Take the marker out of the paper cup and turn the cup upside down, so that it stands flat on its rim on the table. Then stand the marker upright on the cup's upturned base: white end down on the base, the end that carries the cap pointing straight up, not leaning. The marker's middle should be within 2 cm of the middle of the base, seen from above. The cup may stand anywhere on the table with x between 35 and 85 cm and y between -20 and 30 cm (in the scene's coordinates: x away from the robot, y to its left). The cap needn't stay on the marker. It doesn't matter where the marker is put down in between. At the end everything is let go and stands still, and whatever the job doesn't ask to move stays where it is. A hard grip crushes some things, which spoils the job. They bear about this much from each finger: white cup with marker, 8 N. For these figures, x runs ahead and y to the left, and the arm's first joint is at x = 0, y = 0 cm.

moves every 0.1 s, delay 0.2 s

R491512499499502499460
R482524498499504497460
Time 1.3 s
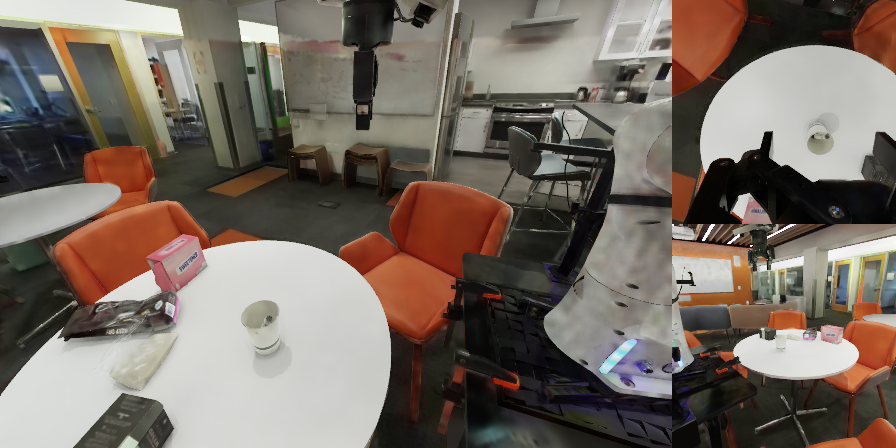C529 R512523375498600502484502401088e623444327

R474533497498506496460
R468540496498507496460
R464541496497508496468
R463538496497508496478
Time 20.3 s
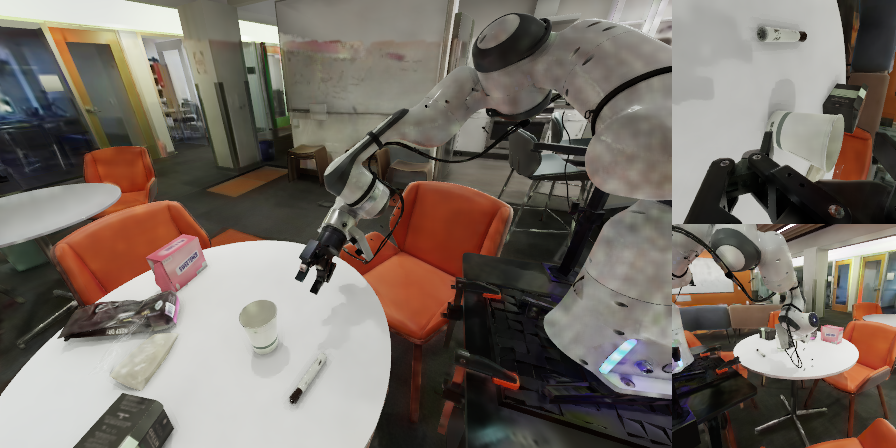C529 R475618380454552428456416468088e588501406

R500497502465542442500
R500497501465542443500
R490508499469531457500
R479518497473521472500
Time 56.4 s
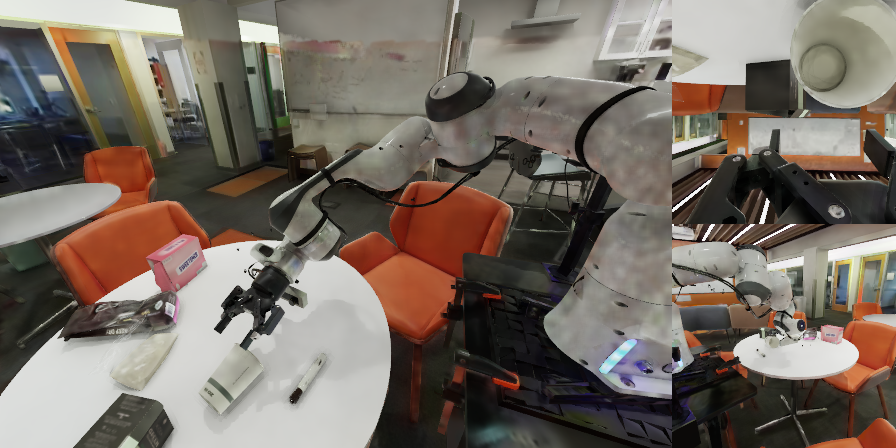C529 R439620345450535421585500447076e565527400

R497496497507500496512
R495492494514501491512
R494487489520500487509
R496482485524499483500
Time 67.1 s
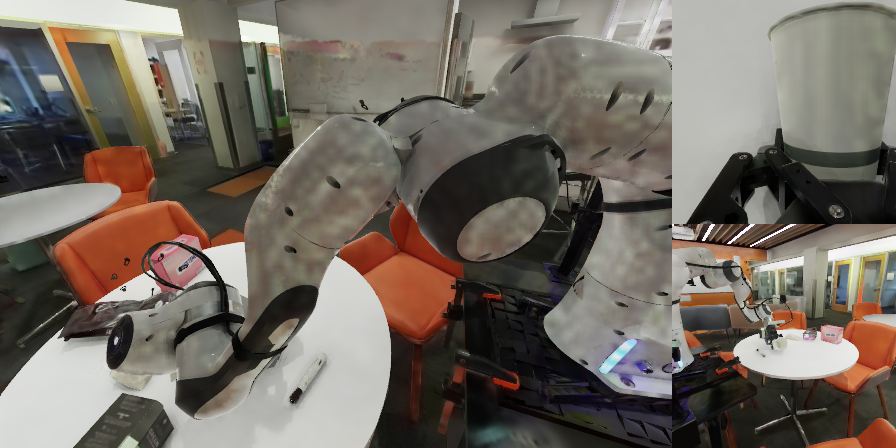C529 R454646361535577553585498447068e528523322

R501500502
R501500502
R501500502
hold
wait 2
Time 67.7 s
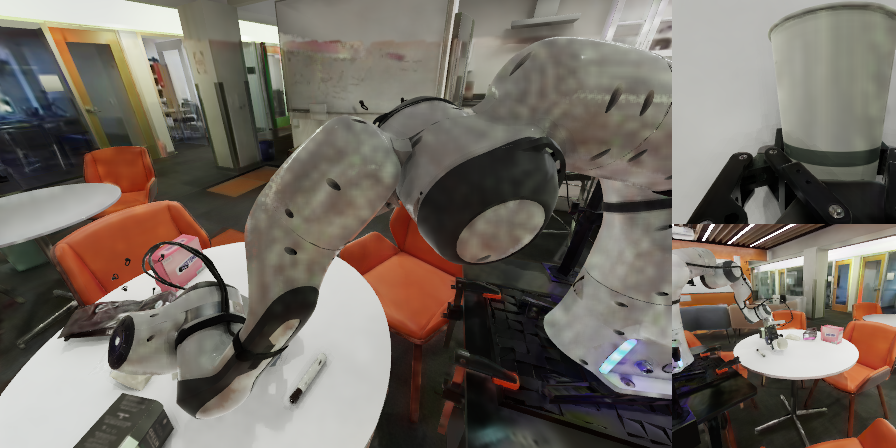C529 R454646362535577554585499447068e528524322

hold
hold
hold
hold
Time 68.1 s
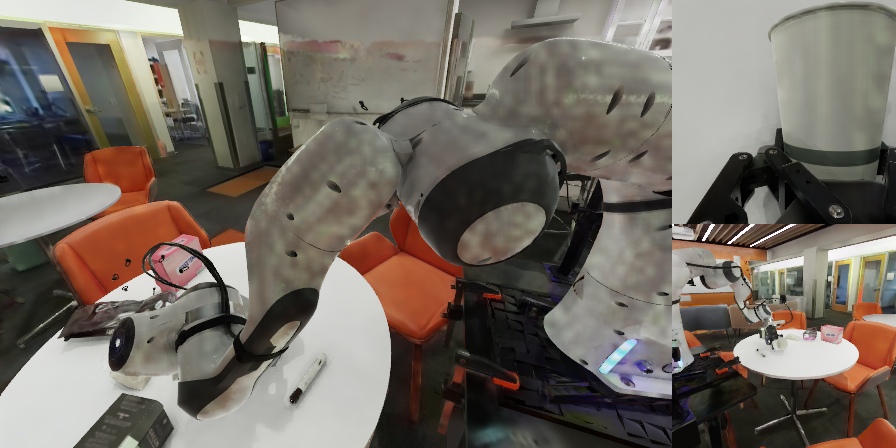C529 R454646362535576554584500446068e528523322

R501500500498500502500
R501500501495500503500
R502500501491500506500
R504500502487501508500
R507497502483501509500
R510495499480501510500
R513494498478501510500
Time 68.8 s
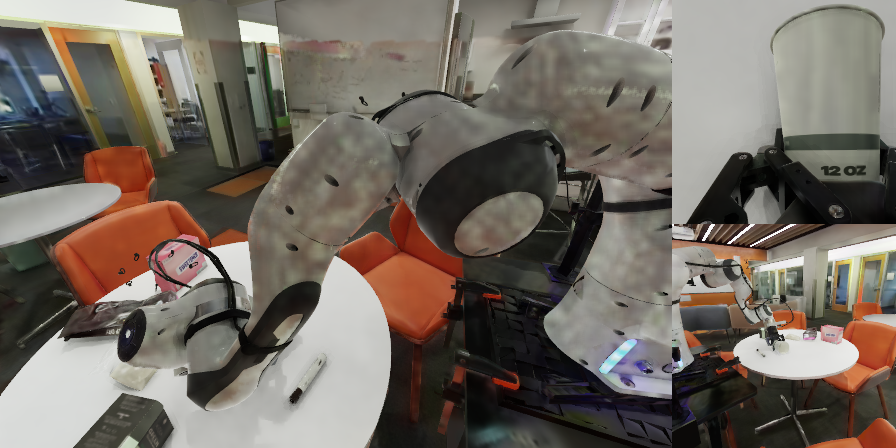C529 R452648364529581550585503447069e528520324

R515493496477500510500
R517488496477500510500
R517484495477499510500
R516479495478499510500
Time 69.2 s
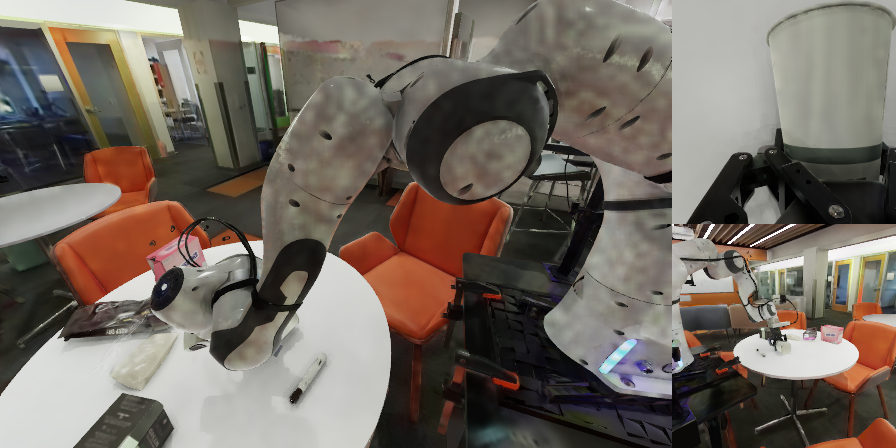C529 R452648367520591536584503446069e529510332

R516476495478499511500
R515475496479498511500
R515474496479498512500
R514475497480498512500
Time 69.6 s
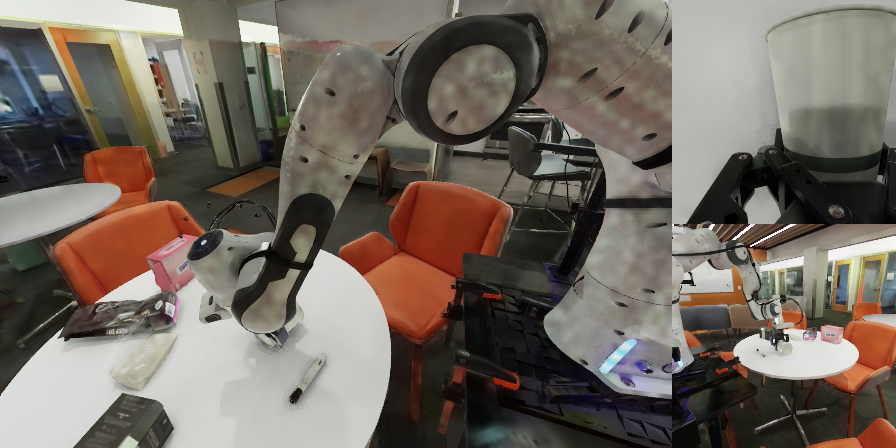C529 R455646369511598518583501445069e532501342

R513475497480498512500
R513475498481498512500
R511474498481498513500
R511474499482498513500
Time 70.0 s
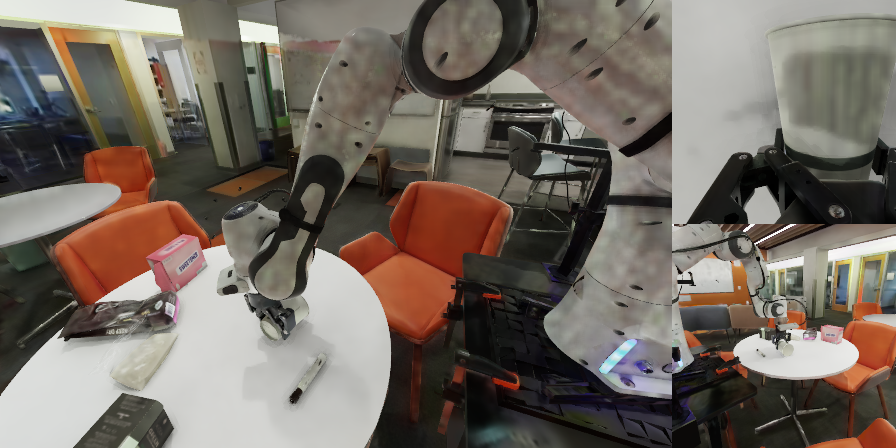C529 R457642371501600500583499445069e537494355

R510474501482498514500
R510475502483498514500
R509476503483498514500
R509477503483498514500
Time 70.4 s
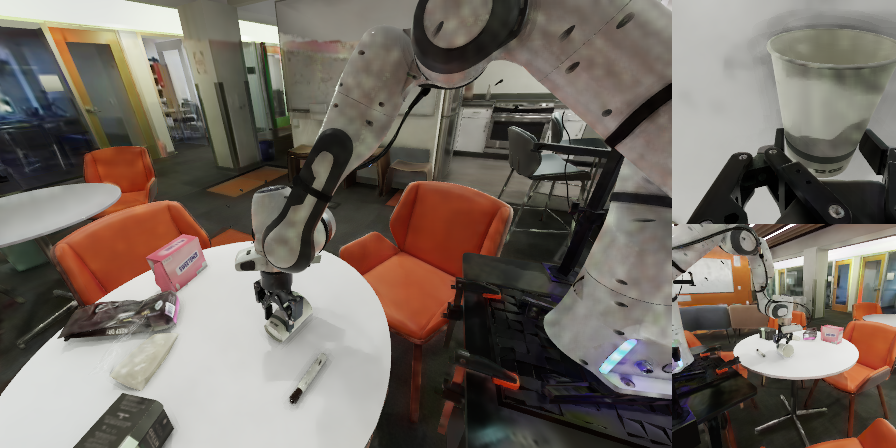C529 R459638373491598481583498445069e545492370

R507478502484499514500
R505482502484499514500
R504485501484499514500
R503487501483499514500
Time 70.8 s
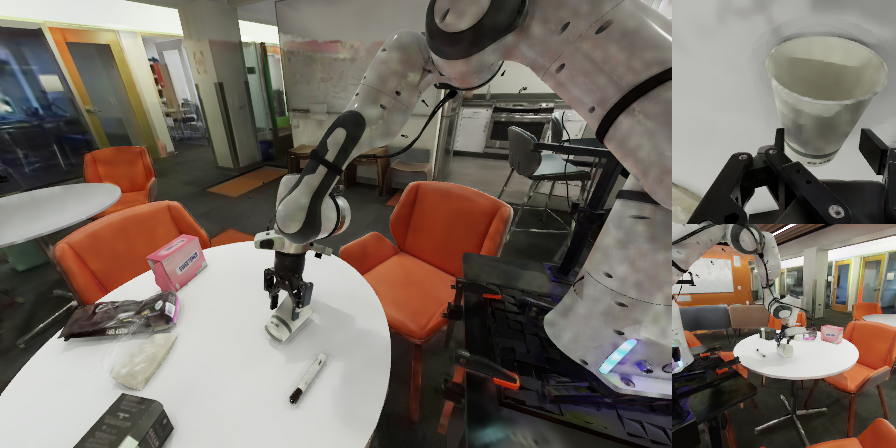C529 R462633376480592466583497445069e556492384

R503488502483498514500
R503488503482498514500
R502488504482499514500
R500488505482499515500
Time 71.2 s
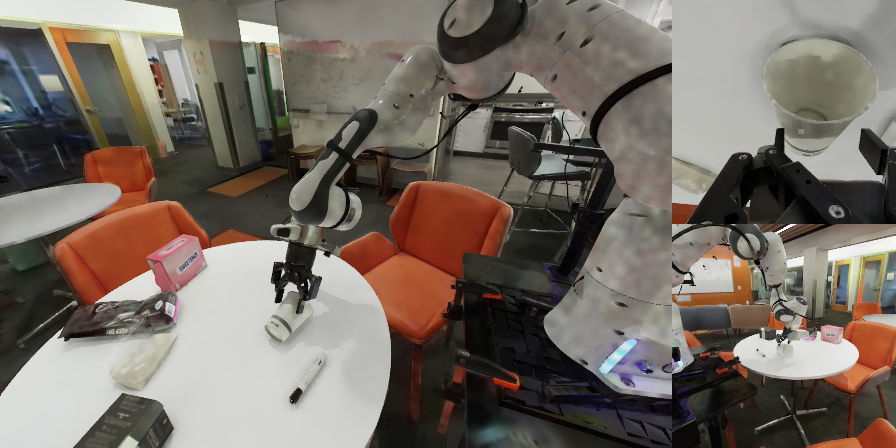C529 R465631378471583452584497445069e567497395

R498488507483499515500
R496489508483500516500
R495489509483500516500
R495489509482500516500
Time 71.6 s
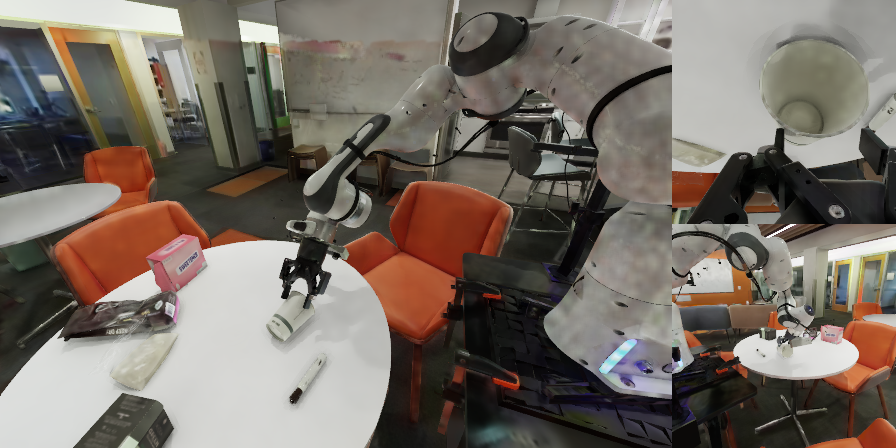C529 R468630380463570439584496446069e577505404

R495490509483500515500
R493491508487500513500
R492491507489501512500
R492491506490500512500
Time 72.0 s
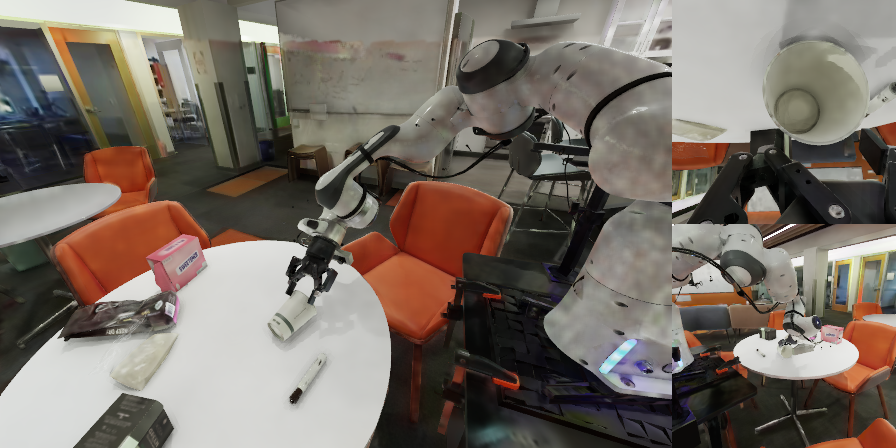C529 R470629383457555428584496446069e585515408

R493490507490500512500
R494490509489500512500
R495490510489501512500
R494491509492501511500
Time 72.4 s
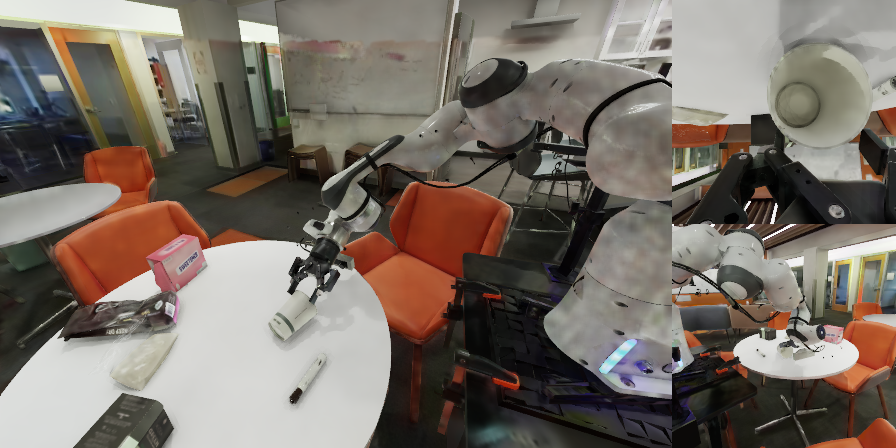C529 R471629384454545423585496447069e589522410

R492491506495501509500
R491490504497501507500
R491490503499501506500
R491490503500500505500
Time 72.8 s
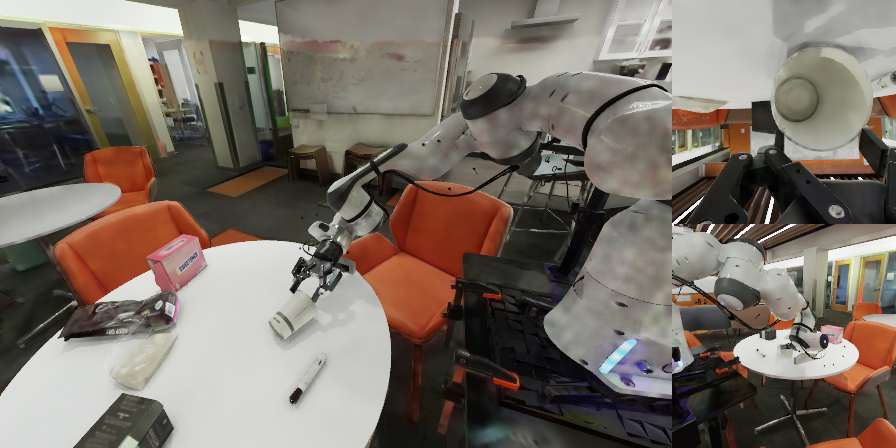C529 R472629385451536421584496446069e591528411

R492490503501500505500
R494492503500500504500
R497494501
R499497500
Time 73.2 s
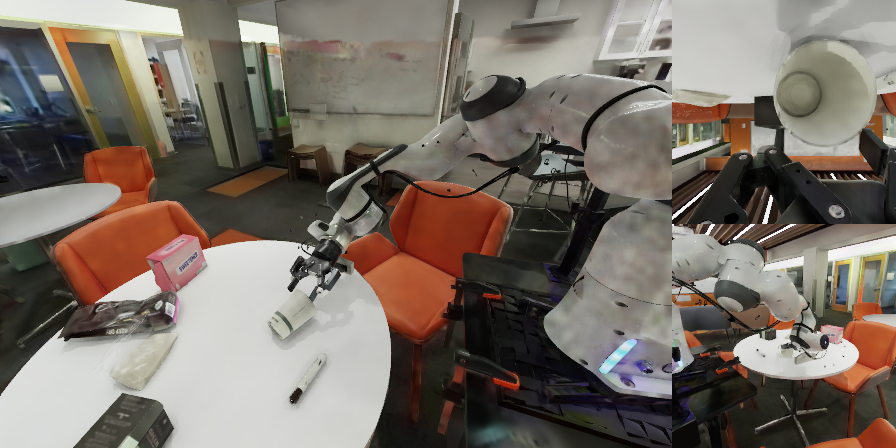C529 R470627386450535421584499446069e591529410

hold
hold
hold
R500490499507501495519
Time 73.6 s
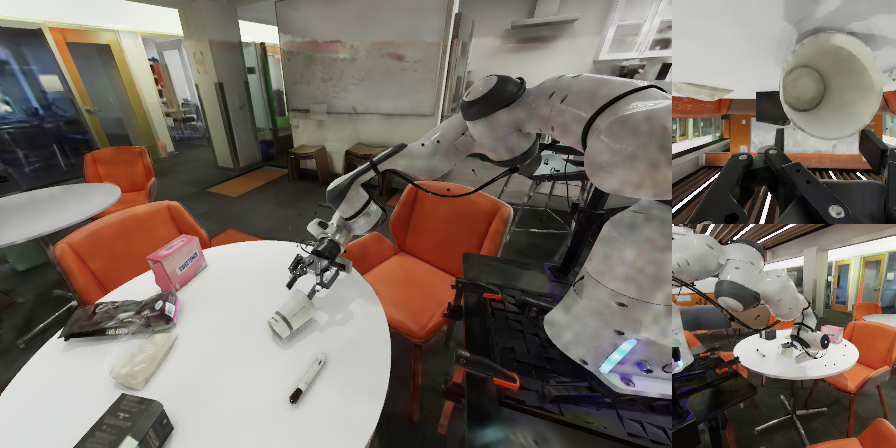C529 R469627386449534421584500446069e591528410

R500480498514501491519
R499475496520501486516
R503474493524500482506
R506481490527500479500
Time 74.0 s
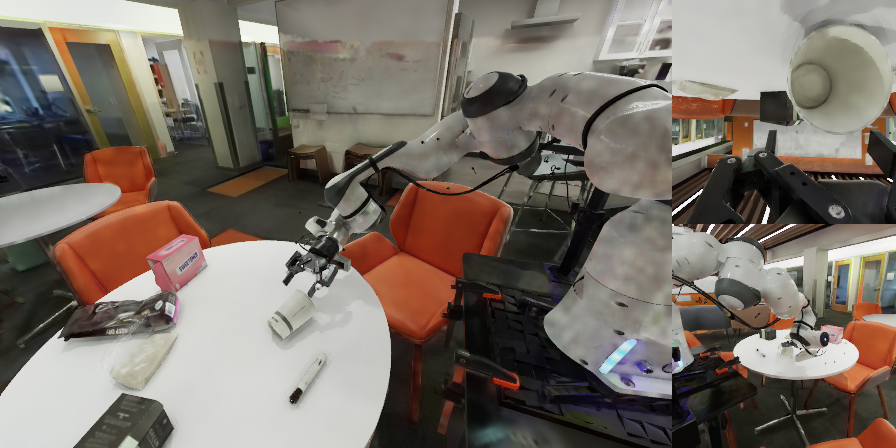C529 R466623386448539424583502444088e589523410

R509488489529500478500
R510496490530501477500
R512501493530501477500
R511504495530502478500
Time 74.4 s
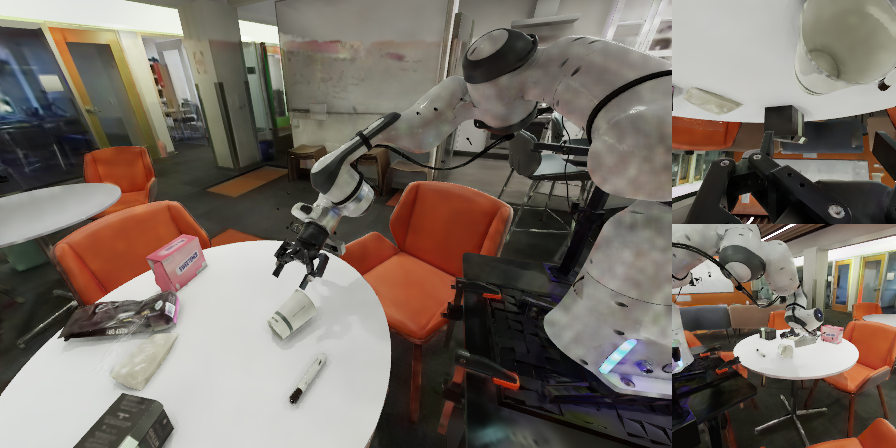C529 R463617382456561434583500444087e582505405

R510503498530503479500
R508502499529504480500
R506500500529504481500
R505498501529504482500
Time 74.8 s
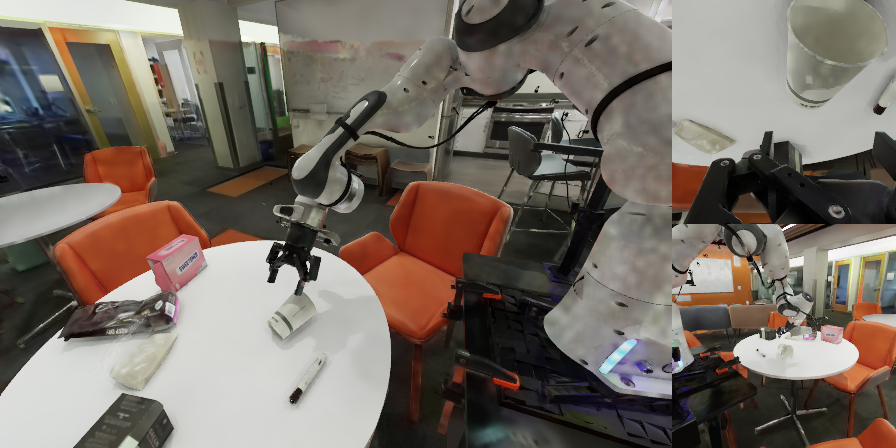C529 R462619378469581451583497444087e569491393

R503496502529504483500
R501496502529505484500
R499495502528505485500
R497496502527505485500
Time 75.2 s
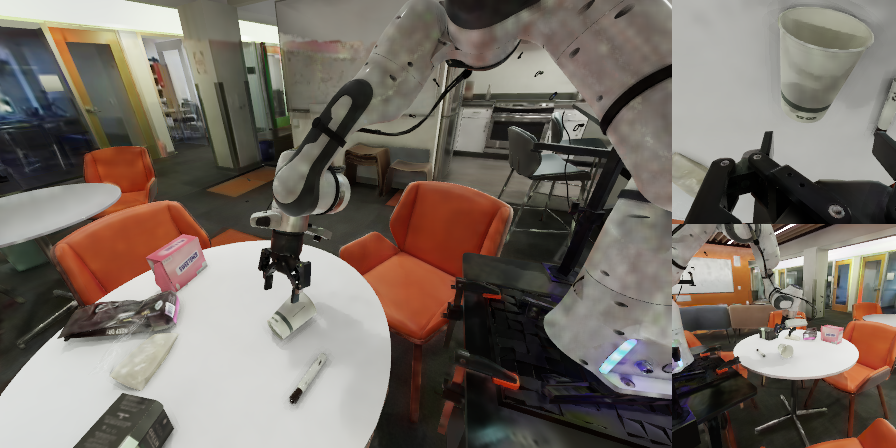C529 R461621374486595473581496442087e556482375

R497497502526505485500
R496499503525505484500
R495501504525505484500
R493504504525504485500
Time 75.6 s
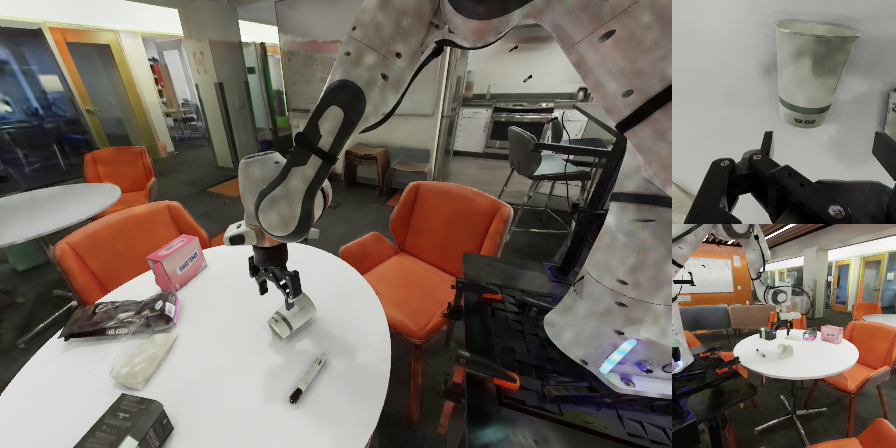C529 R460621371501600496580497440087e547479358

R490509505525504485500
R489515505525504485500
R487520506525504485500
R486522507524504486500
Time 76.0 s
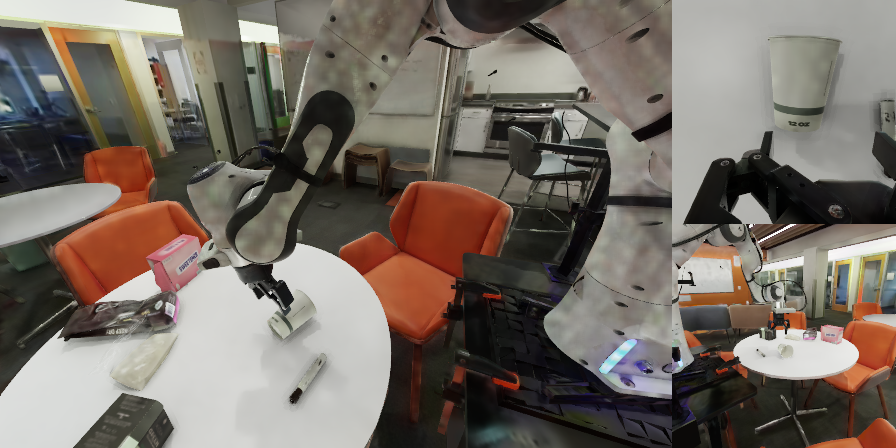C529 R459620368519597517578496437087e540484345

R485521508522503488500
R485519510519503491500
R486514512515502495500
R487512513514502496500
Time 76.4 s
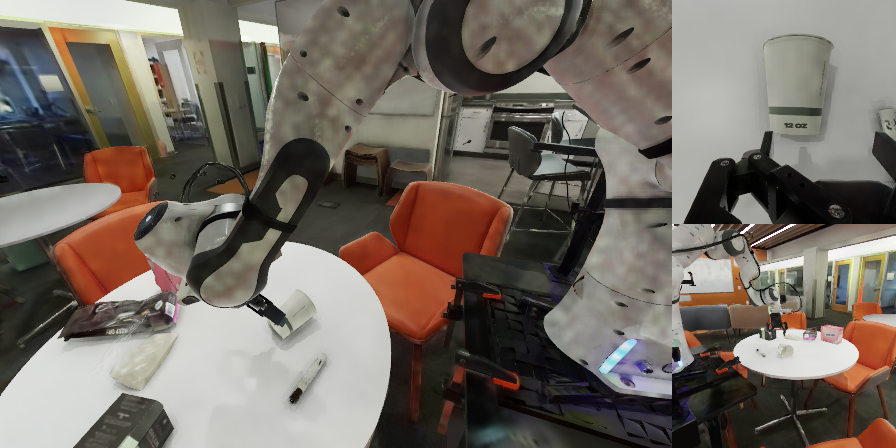C529 R458626365535587535576495435087e532496336

R489510513513502496500
R490509512514502495500
R489510509515502495500
R489510509513501496500
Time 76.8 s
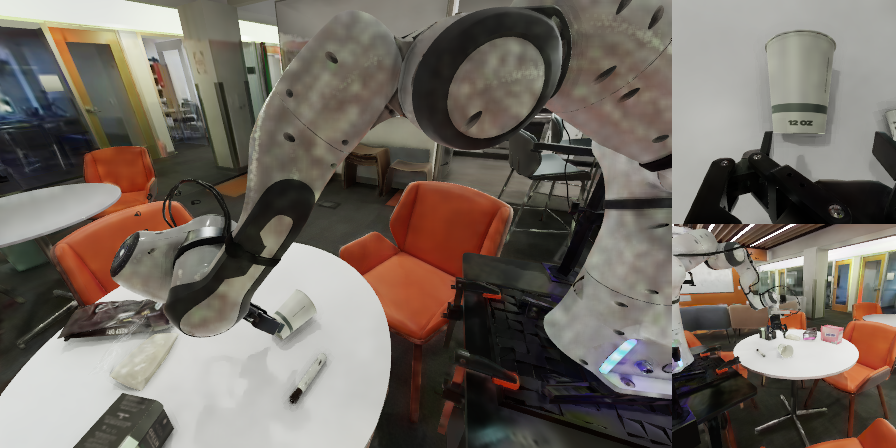C529 R457628366541582540575495434087e530506332

R489509509511501499500
R490506511508501501500
R492503513507501502500
R494500514506501502500
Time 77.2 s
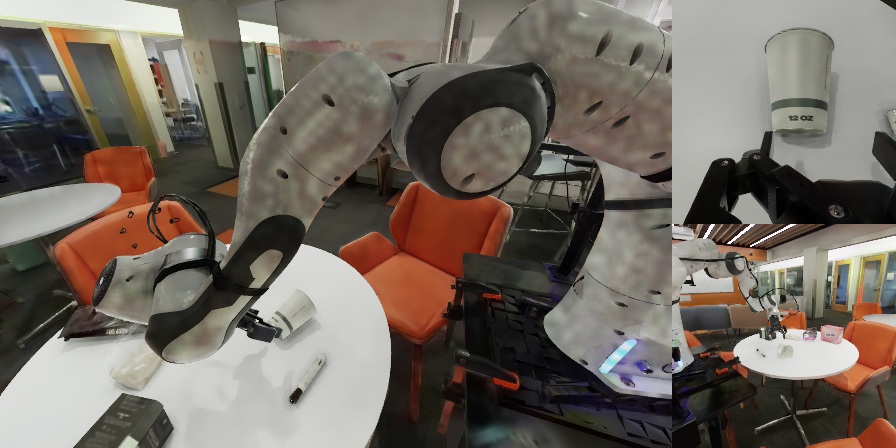C529 R456630364545577545575495434087e528514330

R495499513506501502500
R497501510504501501500
R498502506
R499502503
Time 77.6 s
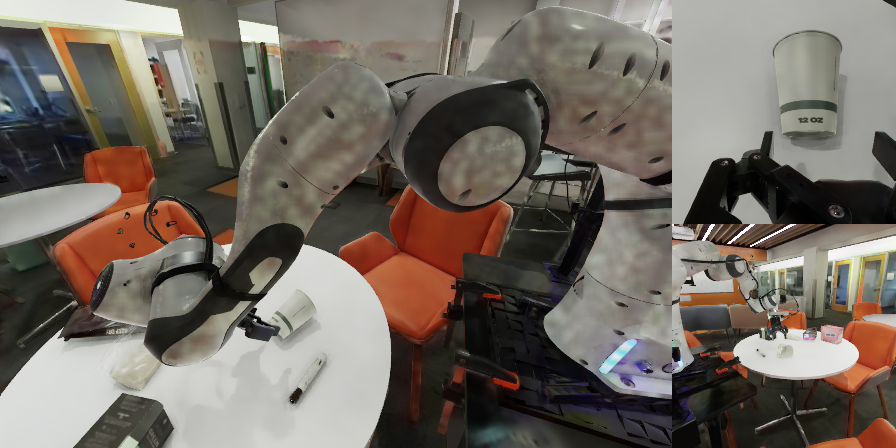C529 R455629367544576548575499433087e528516330

R500502501
hold
hold
hold
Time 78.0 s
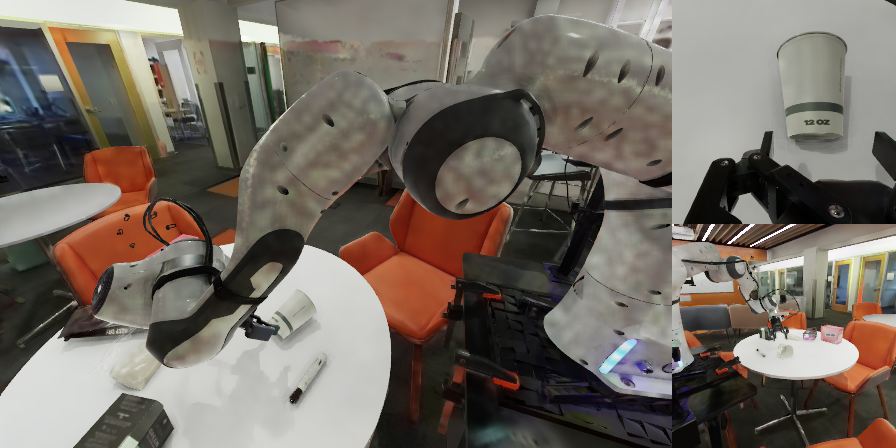C529 R454630368544575549574500433087e527518330

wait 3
R501499498
R504510501
R506520504
R509528507
R508532508
R505530507
R502526506
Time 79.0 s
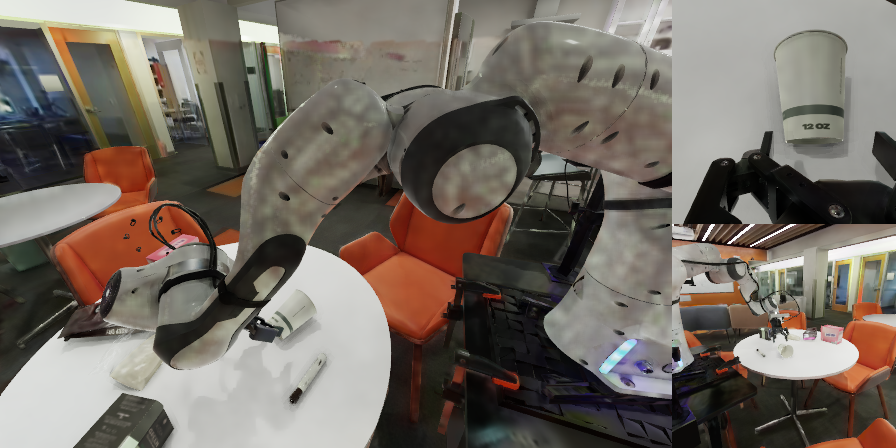C529 R457635370546574549574498433087e527520331

R499521505
R497517504500500503500
R496514503500500503500
R495514503500500503500
